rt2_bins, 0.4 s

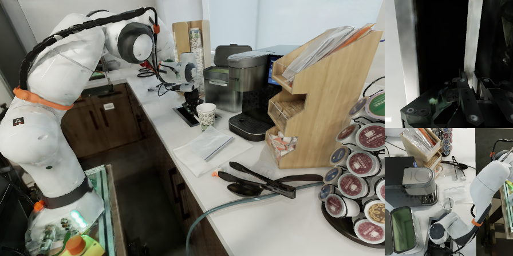R 598 357 287, 0 0 -100, 100 0 0, 14. Camera 199 -551 762, 34 80 -49, 90 -43 -10

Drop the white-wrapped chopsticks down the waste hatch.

0 128 128 128 128 128 128 255
